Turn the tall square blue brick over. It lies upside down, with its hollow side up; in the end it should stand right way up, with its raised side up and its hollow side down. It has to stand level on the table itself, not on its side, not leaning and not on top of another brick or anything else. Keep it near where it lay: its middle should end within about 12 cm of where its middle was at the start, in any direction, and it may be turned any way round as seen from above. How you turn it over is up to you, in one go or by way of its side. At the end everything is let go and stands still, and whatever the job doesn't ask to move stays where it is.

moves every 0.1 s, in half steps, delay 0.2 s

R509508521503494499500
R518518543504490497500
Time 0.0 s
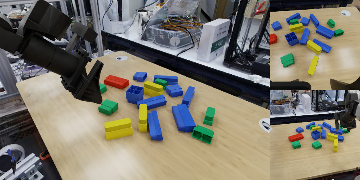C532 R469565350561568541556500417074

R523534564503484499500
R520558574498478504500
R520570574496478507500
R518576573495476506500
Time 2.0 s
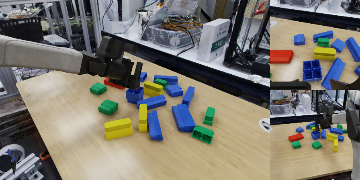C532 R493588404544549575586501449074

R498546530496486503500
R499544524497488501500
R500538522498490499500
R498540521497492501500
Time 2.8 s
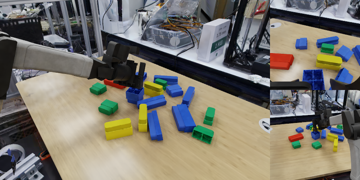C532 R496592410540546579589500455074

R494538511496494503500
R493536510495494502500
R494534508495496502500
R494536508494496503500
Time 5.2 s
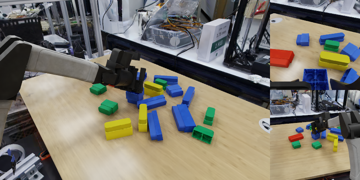C532 R495599413536548580591500459074

R500522496
R496520498
R496516498498502504500
R501518494
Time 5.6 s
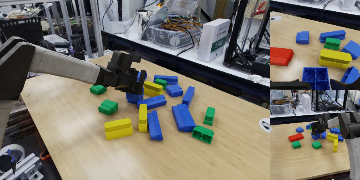C532 R495602413536549579591501459074

R500524496498502504500
R501522494
R501520494
R500516496498502504500
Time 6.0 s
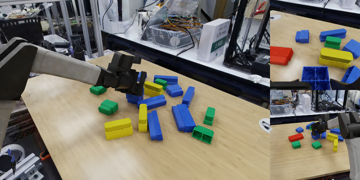C532 R495604413535550579591501459074

R501514494
R501512494
R500508496
R500506496
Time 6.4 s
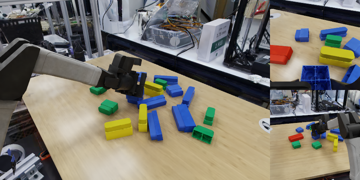C532 R495605413535551579591502459074

R501506494499502502472
R500506496499502502472
R500506496499502502485
R500506496499502502486
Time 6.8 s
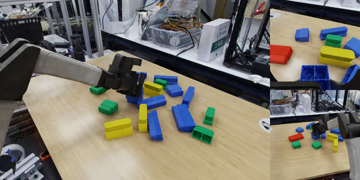C532 R495605413535551579591502459061

R500506496499502502486
R500506496499502502486
R500506496
R497506496
R497506496
R497506496
R500506496
R497506496
R497506496
R497506496
R500500500
hold
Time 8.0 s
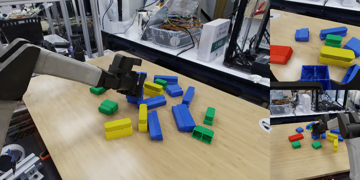C532 R495605413535551579591502458060

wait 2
R504474505498496499490
R509448509498494499490
R511428513492486498490
R517410520488476496490
R513402518487468491490
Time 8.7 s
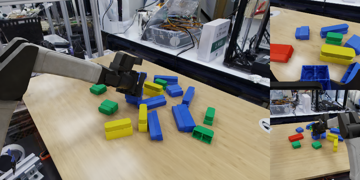C532 R494605411532557576591505459060

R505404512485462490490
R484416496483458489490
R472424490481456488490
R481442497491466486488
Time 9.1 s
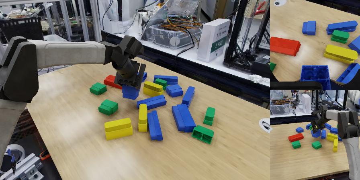C532 R491596409517571568595507469059

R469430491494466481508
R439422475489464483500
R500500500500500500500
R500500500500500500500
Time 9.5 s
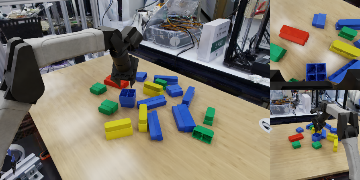C532 R484592403504581558598507483046

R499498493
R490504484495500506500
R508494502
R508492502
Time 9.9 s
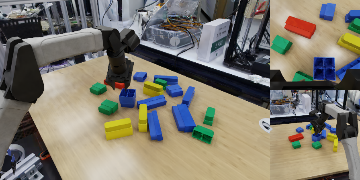C532 R480593401500584555599509486045

R512478506514500491528
R520464510526502484528
R518412505538502479516
R513342500547502475500
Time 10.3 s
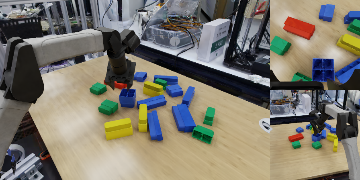C532 R482596403503582557599507485076

R509338505542500477500
R499370506540498476500
R493424505538498479500
R494496503527498492500
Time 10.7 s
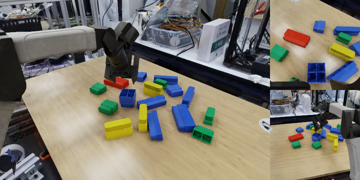C532 R486583403512571570599500484074

R499534502520500501500
R504540505517500502500
R504526505514498503500
R502514505513498500500
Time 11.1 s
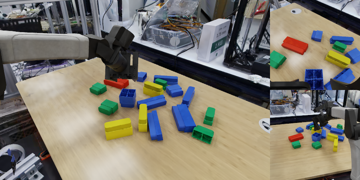C532 R487586404516560578598496483074

R503510508512498499500
R498518504509498500500
R500514504507496499500
R501512503506498501500
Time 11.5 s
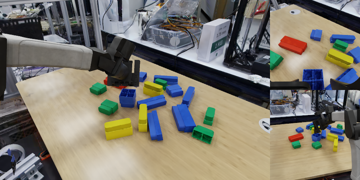C532 R488592405517556581598497482074

R503510504505498498500
R501510503
R501512503
R501512503504498502500
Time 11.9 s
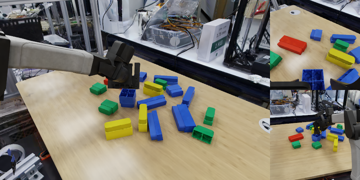C532 R488594405517555582598496482074

R501512503
R501510503
R501504503
hold
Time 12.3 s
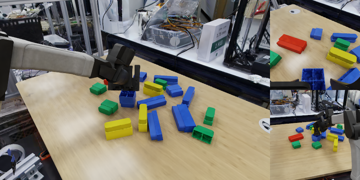C532 R488596405517555582598497482074

hold
hold
hold
hold
